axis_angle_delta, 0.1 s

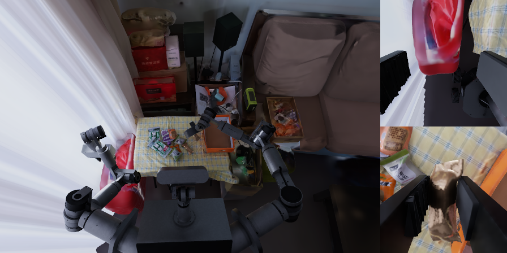R 525 -62 117, 33 13 -94, 48 -88 5, 28. L 354 443 148, 2 0 -100, -2 -100 -1, 72. Camera -88 -15 1307, 48 -2 -88, -4 -100 0

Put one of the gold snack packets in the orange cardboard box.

right position: 3.0 -4.7 0.2; rotation: 0.07 0.13 -0.99 8.2; gripper: 2.4
left position: 0.0 0.0 0.0
